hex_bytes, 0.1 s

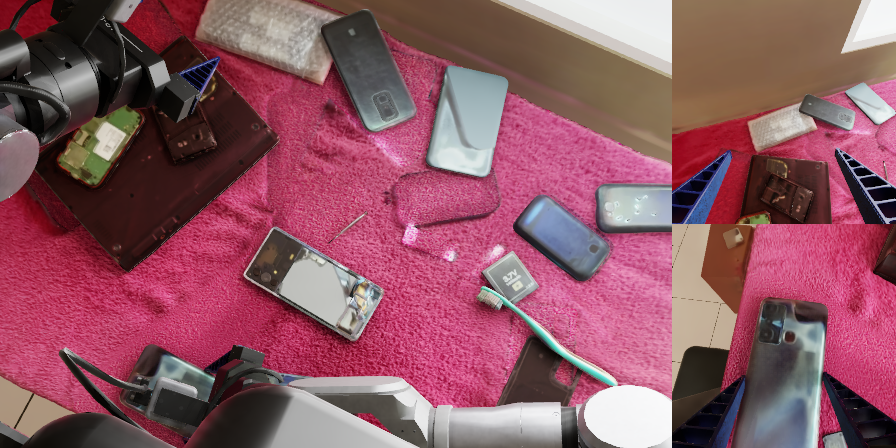R -154 1094 48, -56 81 17, 28 -1 96, 79. L -163 894 412, 53 59 61, 75 1 -66, 103. Camera 1121, 0 97 23, 100 0 0

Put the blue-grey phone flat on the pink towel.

7E5807826800800800688800800800800800800000
